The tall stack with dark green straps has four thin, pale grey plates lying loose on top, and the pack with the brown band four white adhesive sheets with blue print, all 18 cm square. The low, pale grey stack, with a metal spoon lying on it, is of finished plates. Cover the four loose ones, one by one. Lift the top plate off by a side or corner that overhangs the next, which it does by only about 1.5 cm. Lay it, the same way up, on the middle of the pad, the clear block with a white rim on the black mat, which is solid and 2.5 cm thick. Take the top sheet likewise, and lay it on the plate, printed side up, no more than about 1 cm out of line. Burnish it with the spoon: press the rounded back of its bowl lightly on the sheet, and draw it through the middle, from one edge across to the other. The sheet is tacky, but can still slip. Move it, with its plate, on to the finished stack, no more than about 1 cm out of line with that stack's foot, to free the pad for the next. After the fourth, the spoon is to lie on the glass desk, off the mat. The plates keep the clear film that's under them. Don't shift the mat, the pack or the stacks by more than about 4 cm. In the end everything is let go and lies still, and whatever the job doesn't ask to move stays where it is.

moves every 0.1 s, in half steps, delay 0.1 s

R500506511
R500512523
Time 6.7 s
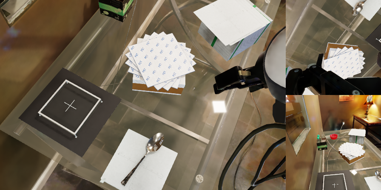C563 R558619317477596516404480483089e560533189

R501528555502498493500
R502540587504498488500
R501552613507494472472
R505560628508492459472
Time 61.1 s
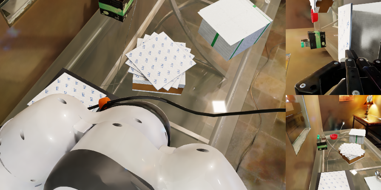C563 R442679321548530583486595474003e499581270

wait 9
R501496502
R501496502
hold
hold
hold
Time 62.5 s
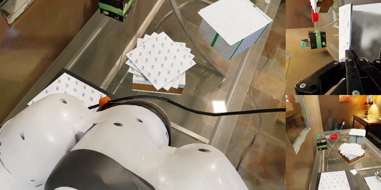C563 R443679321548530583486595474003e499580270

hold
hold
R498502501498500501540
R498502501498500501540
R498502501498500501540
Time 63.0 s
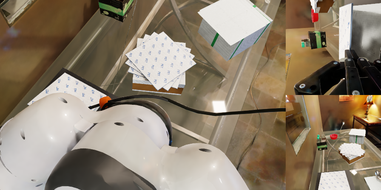C563 R443679321548530583486595474009e499580270

R498504501500500500540
R500502500500500500540
R500502500500500500540
R500502500500500500540
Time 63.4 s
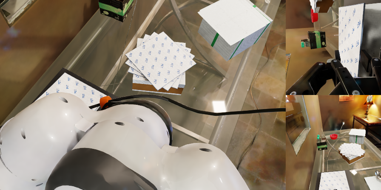C563 R443679321548530583485595474048e499580270

R500502500500500500540
R500502500500500500532
R500502500500500500523
R500502500500500500515
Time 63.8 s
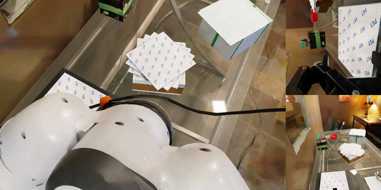C563 R442679321548530583485595473079e499580270

R500502500500500500506
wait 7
R495494491
R491488482
R490478467
R491468454
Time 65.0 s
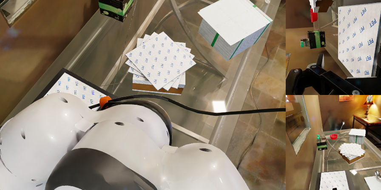C563 R442679320547531583485595473089e499580270

R515466448501504502500
R541466449503508503500
R572474454503520514478
R599484461503530525478
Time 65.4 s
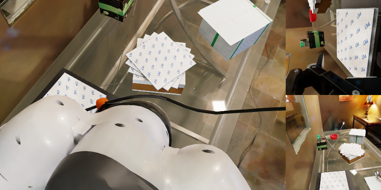C563 R443677313547533582481594473087e501577270

R610490470502538533460
R612494475503544542464
R602496477500546547461
R591498475502546551470
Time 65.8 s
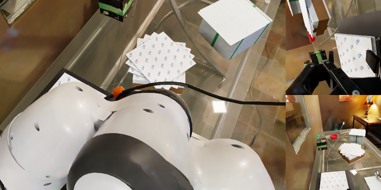C563 R459679310556542572458589481049e509572273

R584496473502548551479
R579494473502548551488
R575492472502548551500
R573492473502548552500
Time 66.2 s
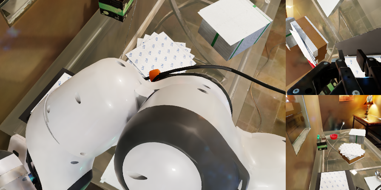C563 R469680308559555559436577493028e520566276

R573490473502548552500
R572488471502548552500
R574486470504548550500
R575484472504548550500
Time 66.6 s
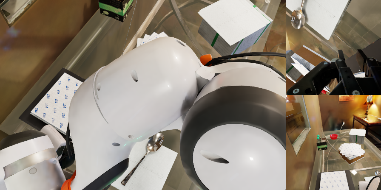C563 R479682305554571545418556511028e535558276

R575482472505548549500
R578480473505548549500
R579478473505548547500
R584476473505548547500
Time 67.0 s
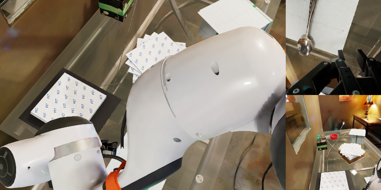C563 R491682301541586531411529536028e556549268

R585476475505544543500
R585478475506542538500
R579484477506536532500
R570488481505530530500
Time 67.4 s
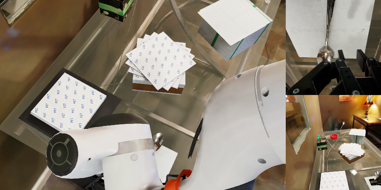C563 R505680296528593524417511555028e573543256

R552498489505520524500
R534504494505514519500
R511506502506508515500
R495504508506506511500
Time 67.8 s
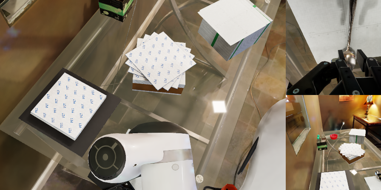C563 R514683293523595522422504562028e583542249

R486498514505504507500
R485494518504502505500
R485490523504500505500
R485490523504500505500
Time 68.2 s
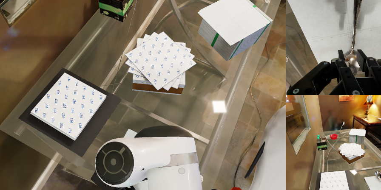C563 R515684292521595522422503563028e585543249

R485490523
R485490523
R487490522
R490492519
R493494511
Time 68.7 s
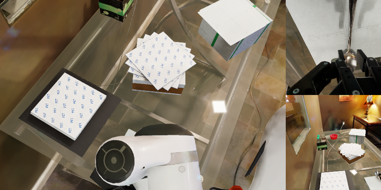C563 R513683294520595524422500563028e585543249

R495498504
hold
hold
hold
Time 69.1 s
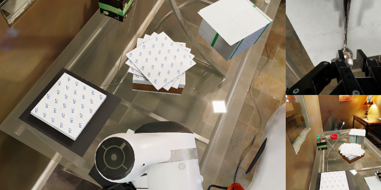C563 R512682294519595524422500563028e586543249

hold
R504500500
R504500500
R504500500
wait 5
